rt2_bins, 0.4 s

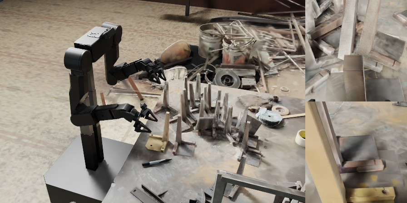R 444 -226 131, 93 1 -37, 0 -100 -2, 99. L 367 157 186, 83 -40 -39, -44 -90 -1, 51. Camera 923 -1520 1234, -29 77 -56, 94 35 0

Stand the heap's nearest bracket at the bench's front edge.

0 128 128 128 128 128 128 2 155 113 100 126 130 128 121
